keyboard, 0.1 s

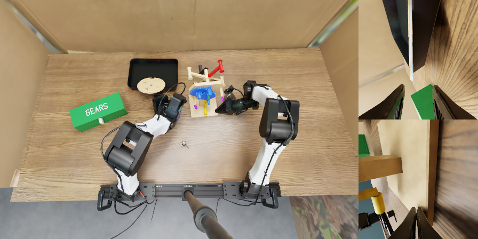R 183 870 347, -81 58 -5, 58 81 4, 0. L -131 816 393, -53 44 72, 4 87 -50, 33. Camera 893, -1 94 33, 100 1 0

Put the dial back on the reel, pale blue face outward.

L> d1 f1 w2
